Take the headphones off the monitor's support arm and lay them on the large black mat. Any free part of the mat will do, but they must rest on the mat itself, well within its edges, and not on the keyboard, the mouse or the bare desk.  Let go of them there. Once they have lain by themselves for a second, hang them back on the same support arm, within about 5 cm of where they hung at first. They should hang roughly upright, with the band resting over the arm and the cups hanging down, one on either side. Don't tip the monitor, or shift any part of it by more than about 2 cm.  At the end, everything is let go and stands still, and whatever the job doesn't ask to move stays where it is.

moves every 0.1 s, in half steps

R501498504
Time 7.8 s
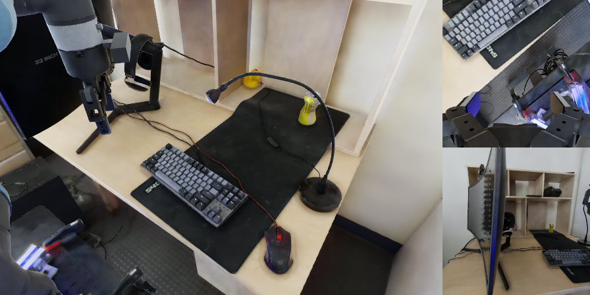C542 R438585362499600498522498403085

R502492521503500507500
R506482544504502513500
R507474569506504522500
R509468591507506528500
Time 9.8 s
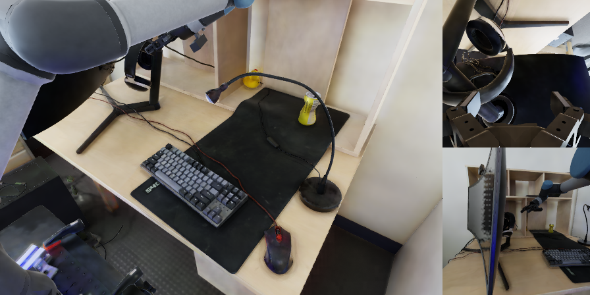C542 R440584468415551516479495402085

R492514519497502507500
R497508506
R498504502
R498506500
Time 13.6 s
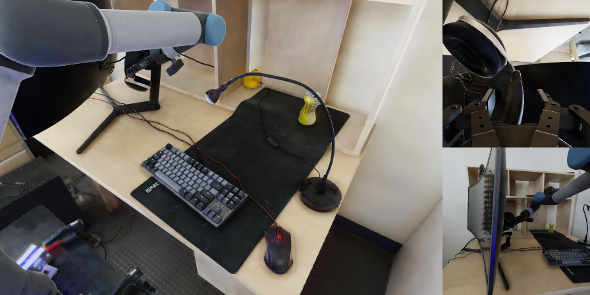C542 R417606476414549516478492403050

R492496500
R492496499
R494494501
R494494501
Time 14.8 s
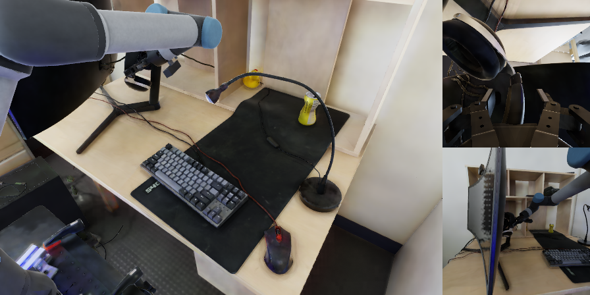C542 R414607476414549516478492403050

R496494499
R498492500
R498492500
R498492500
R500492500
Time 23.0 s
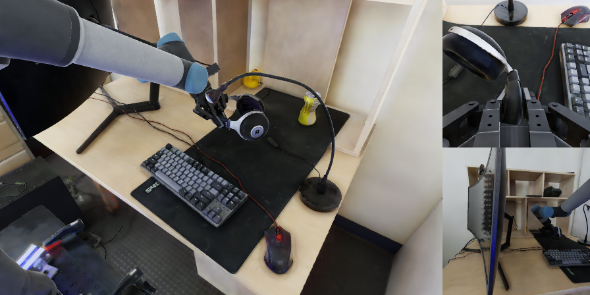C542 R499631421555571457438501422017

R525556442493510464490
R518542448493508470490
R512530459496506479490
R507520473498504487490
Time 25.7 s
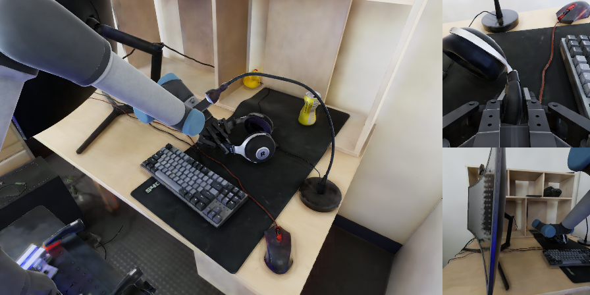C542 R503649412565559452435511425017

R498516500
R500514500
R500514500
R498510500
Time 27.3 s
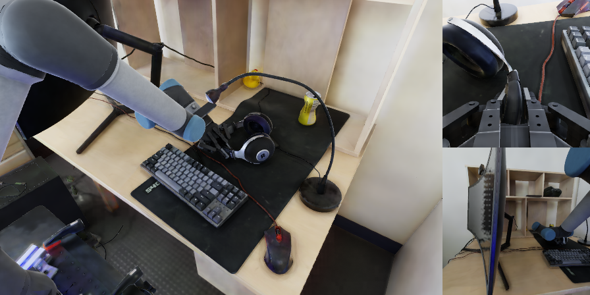C542 R503654411565558452435511425017

R498508502
R500500500
hold
hold
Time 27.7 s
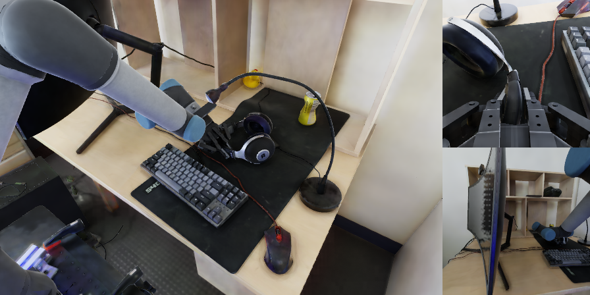C542 R503654411565558452435511425017

hold
R500502500500500500529
R500502500500500500529
R486488512500500500529
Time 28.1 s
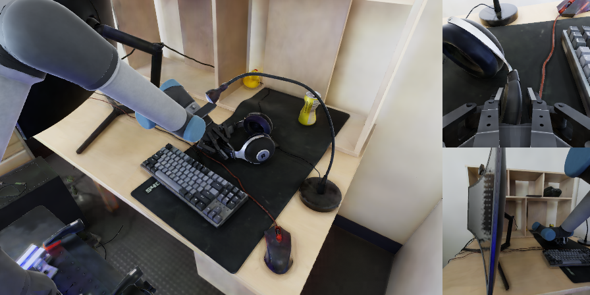C542 R503654411565558452435511425027

R469472523500500500519
R457456535500500500506
R454448538
R470462527
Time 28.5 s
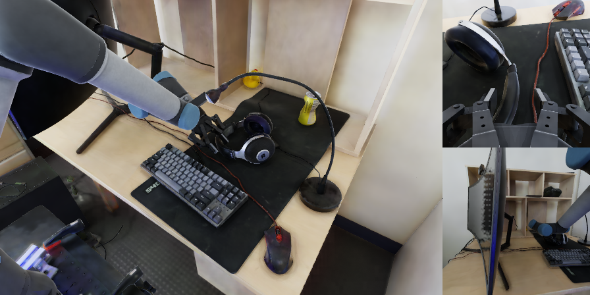C542 R496648416565558451435509425046

R487478516
R499492506
R499492504
R499492504
R499492504
R499494504
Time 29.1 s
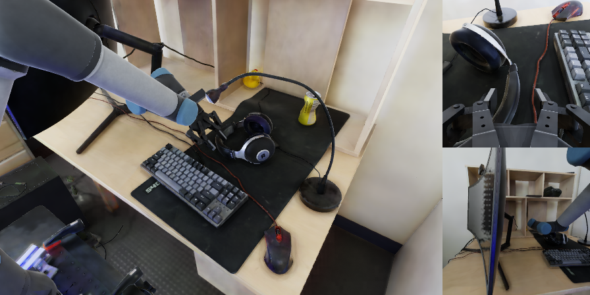C542 R495647417565558451435510425046

R500496502
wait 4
R507506495
R514514490
R517520487
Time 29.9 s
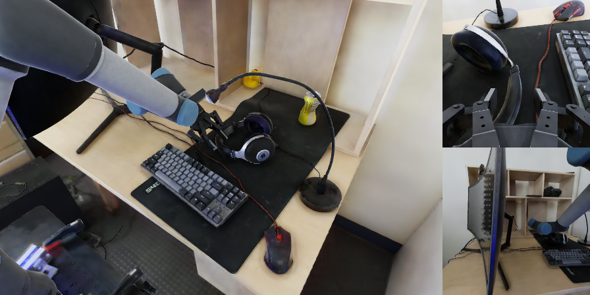C542 R496647417565558452435511425046

R515522485
R513522484
R513522484
R510522488
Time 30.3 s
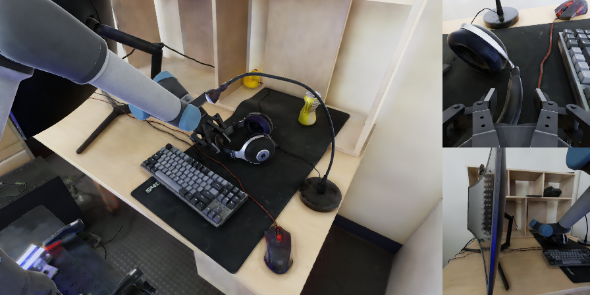C542 R498649415566558452435512425046

R510522488
R510520488
R511520486
R509520487
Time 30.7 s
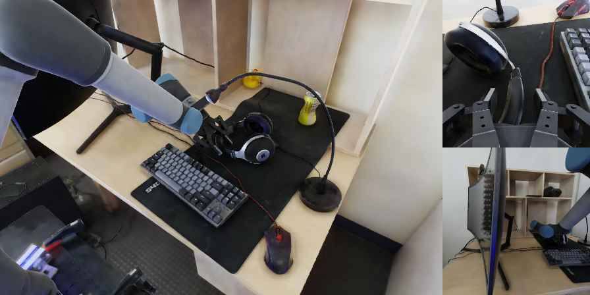C542 R500650414566558452435512425046

R509520487
R506518489
R506518489
R506518489
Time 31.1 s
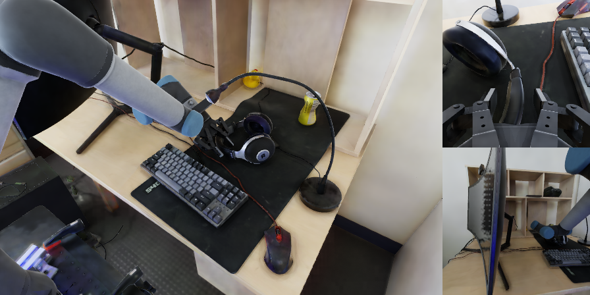C542 R501652414566558452435512425046

R506518489
R506516489
R504516489
R504516489
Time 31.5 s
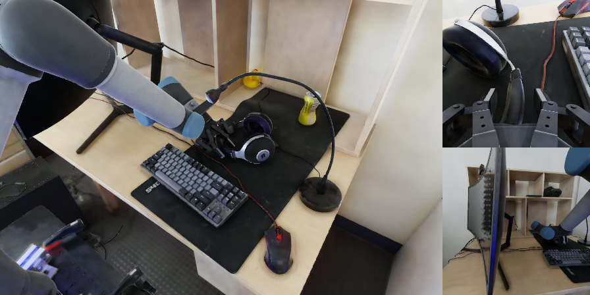C542 R502653413566558452435512425046

R504516491
R504516491
R504514491
R504514491
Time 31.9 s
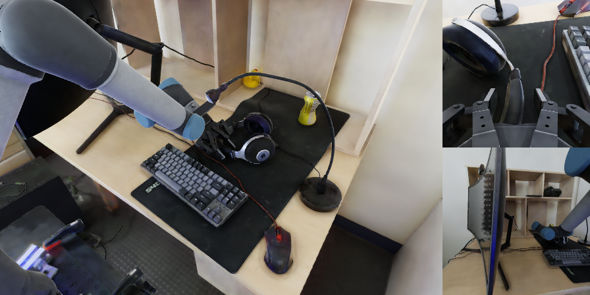C542 R502653413566558452435512425046

R506514491
R506516491
R506516491
R504514491
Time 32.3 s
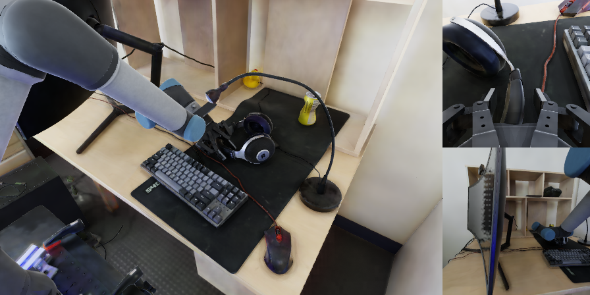C542 R503654412566558452435511425046

R503512493
R501512492
R501512494
R501510494
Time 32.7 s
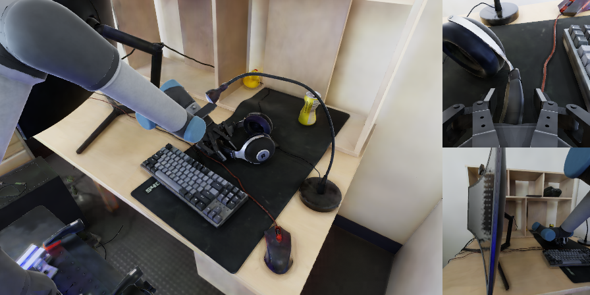C542 R503655412565558452435511425046

R501508494
R501504496
hold
hold
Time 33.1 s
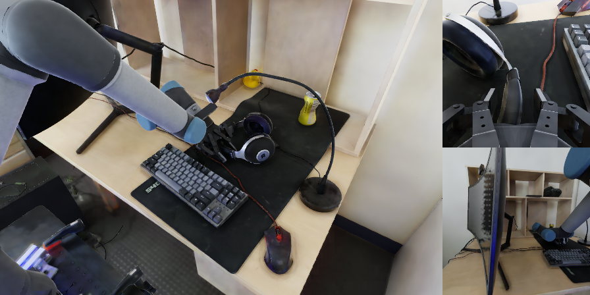C542 R503656411565558452435511425046

hold
hold
R500500500500500500460
R500500500500500500460
R500500500500500500460
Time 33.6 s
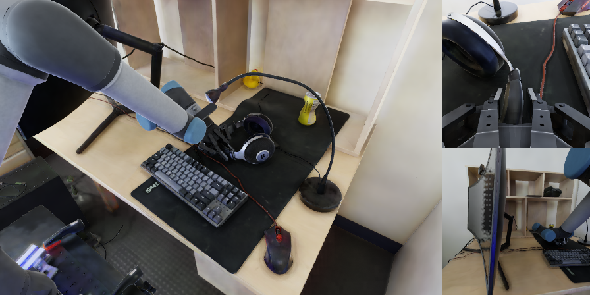C542 R503656411565558452435511425023

R500500500500500500472
R500500500500500500482
R500500500500500500482
R500500500500500500482
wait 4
R500494500
R500486500
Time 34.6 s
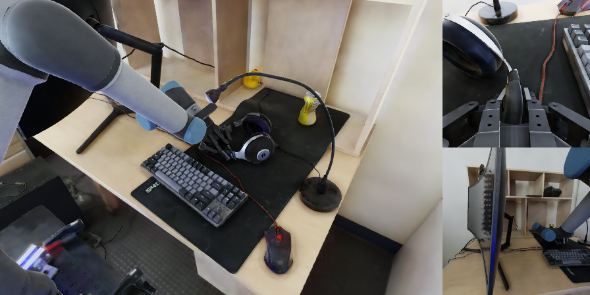C542 R503656411565558452435510425018

R500470500
R500456500
R483422513
R467394526
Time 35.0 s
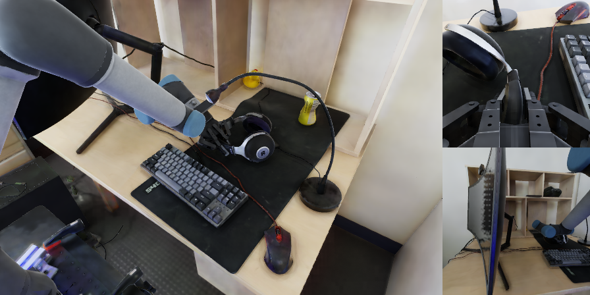C542 R503650411565558451435509425018

R448376537505498507490
R442380540509494516490
R438398537513492529490
R438412535516490534490
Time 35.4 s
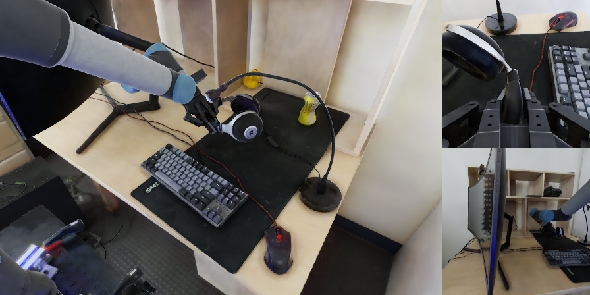C542 R492630417558568455436504423018

R439422531517490538490
R439424531517488538490
R439424531517488540490
R441424532517488540490
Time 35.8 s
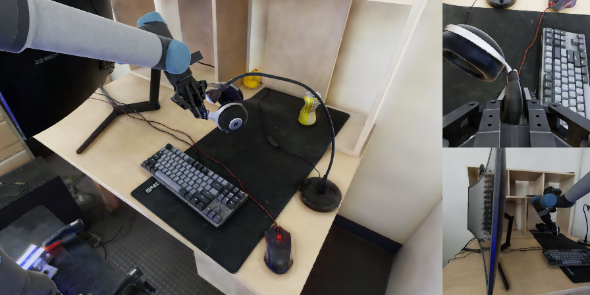C542 R480619422541584466441496419018

R441422532517488540490
R441422530517488538490
R442424528517490538490
R442424528517490538490
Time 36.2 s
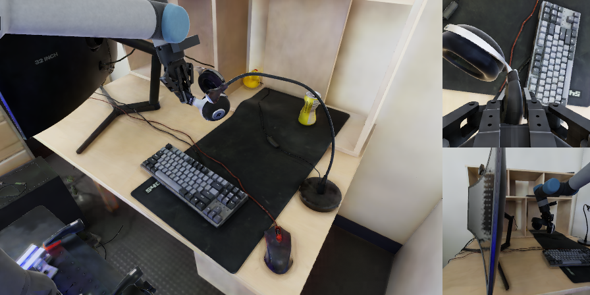C542 R470608427520595476449489415018

R442424528515490539490
R442422528515488539490
R442422528517488540490
R442422528517490538490
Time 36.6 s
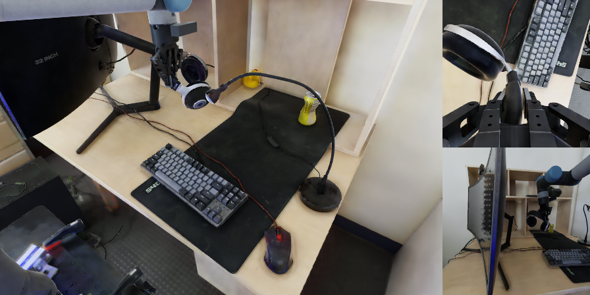C542 R459596431497599485458485410018

R440422527517490538490
R440422527517490538490
R440424527517488540490
R442428528515488539490
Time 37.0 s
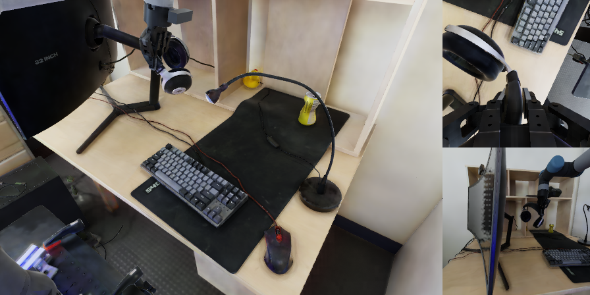C542 R449585435476597492467484407018

R442430528515488539490
R442432528515490539490
R441434532517490540490
R441440533515490539490
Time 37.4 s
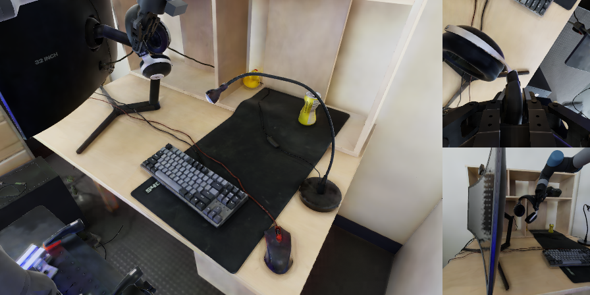C542 R437573441450587498479486403017

R442446538517490540490
R442452540515490539490
R441452542517488540490
R441454542515488539490
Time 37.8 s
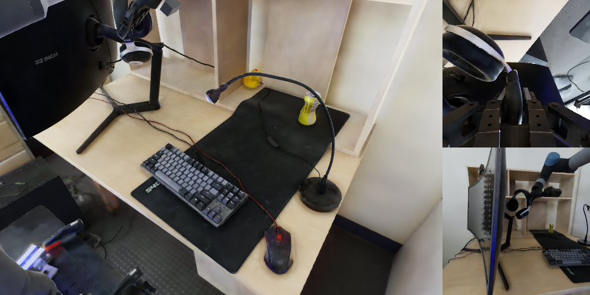C542 R427565447430571501488490401017

R458466531511492529490
R474478519507496518490
R486488510505498507490
R486488510505498507490
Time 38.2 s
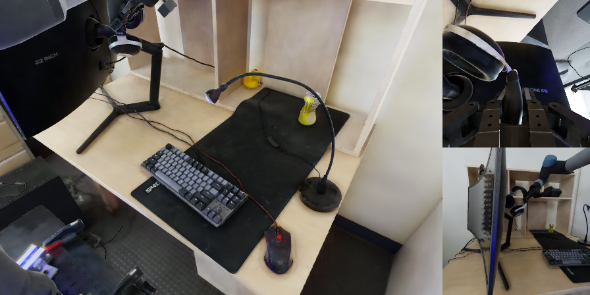C542 R423561450422563502492493401017

R488490510503498505490
R488490508503498505490
R488490508503498505490
R489490506
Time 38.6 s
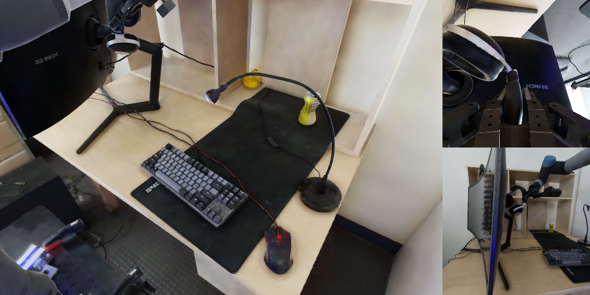C542 R421560452420560502493494400017

R491492506503498505490
R491492506
R491492506
R491492506502498502490
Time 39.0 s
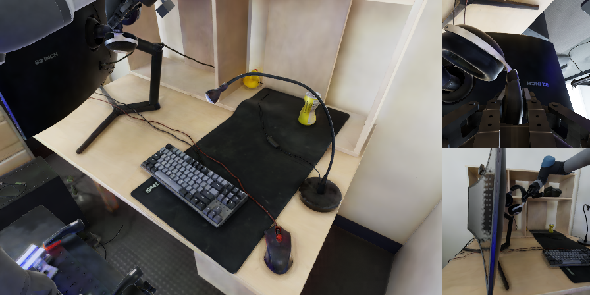C542 R420560452419559502494494400017

R491492504
R491492506504498503490
R491492504
R491492506504500503490
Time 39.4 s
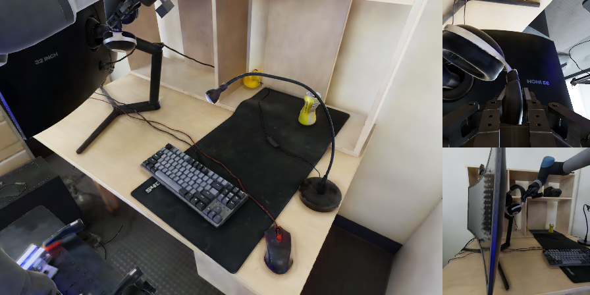C542 R420559453418557502495495400017

R491492504
R491490504501498504490
R491490504
R491492506504498503490
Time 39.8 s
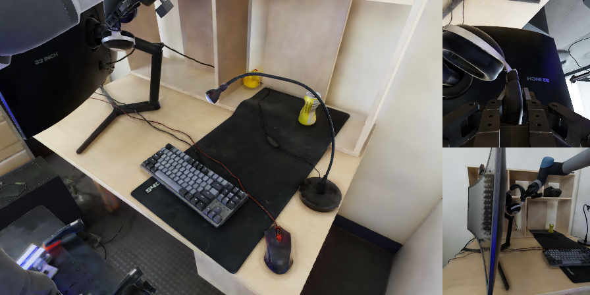C542 R419558453417555501495495400017

R493494505
R495494503
R496492501
R496494501
R496494501
R496494501
R496494499
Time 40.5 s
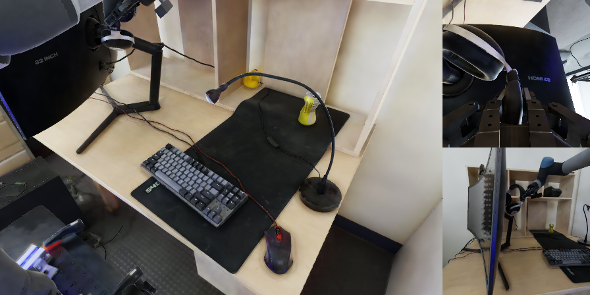C542 R418558454417555502495496400017

R498496500
hold
hold
hold
R499504506497500504490
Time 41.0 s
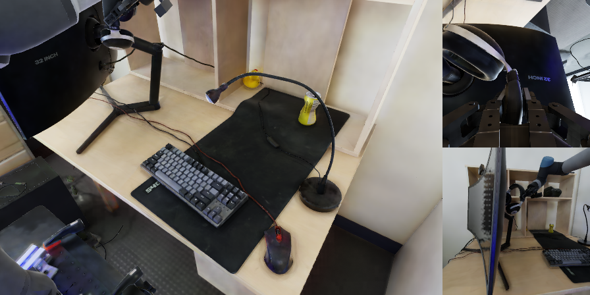C542 R418558454417555502495496400017

R498510510497500506490
R497516516497502507490
R497520516497502507490
R499522518494502509490
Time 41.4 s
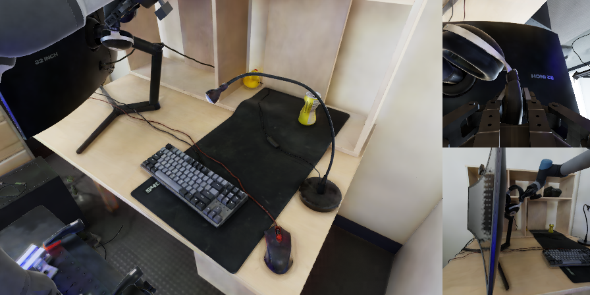C542 R417559456415552502495494400017

R500518512495500507490
R500518512495500507490
R500518512497500507490
R499522516497502507490
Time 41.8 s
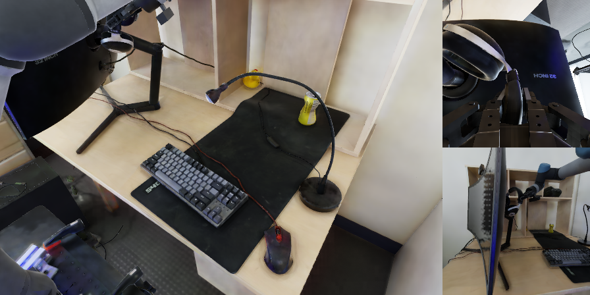C542 R417562458412548501495492400017

R499522518497502507490
R499524518494502509490
R500520512495500507490
R502520511
